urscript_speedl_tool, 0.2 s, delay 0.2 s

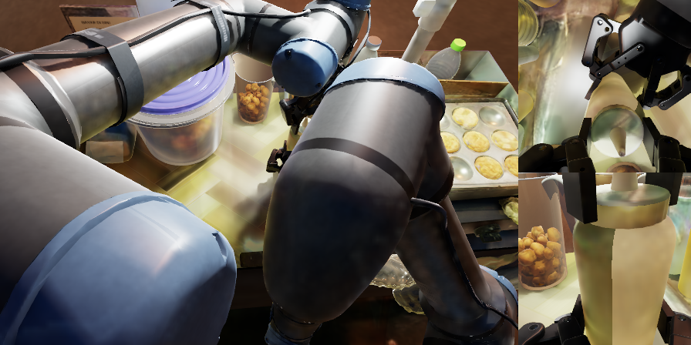R 137 659 453, 12 32 94, 99 0 -13, 58. L 137 565 447, 0 100 -1, -92 -1 -39, 46. Camera 743, 5 87 50, 100 -6 0

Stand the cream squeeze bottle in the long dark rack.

speedl(in_tool([-0.002, 0.001, -0.079, 0.00, -0.26, 0.00]), a=5) # right
rq_move(2) # right
speedl(in_tool([-0.001, 0.007, -0.145, 0.00, -0.01, -0.04]), a=5) # left
rq_move(239) # left
